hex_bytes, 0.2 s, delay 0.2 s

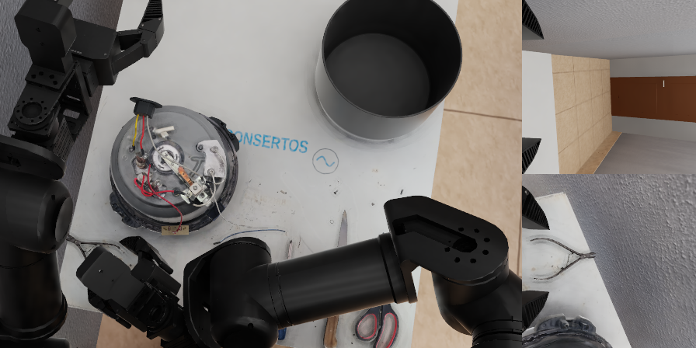R -224 973 66, -56 74 38, 59 3 81, 65. L -173 733 405, 28 26 92, 96 0 -29, 94. Camera 1023, 0 98 21, 100 0 0

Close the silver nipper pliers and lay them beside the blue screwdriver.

8247E682B81980B7C44DD800800800800800800000
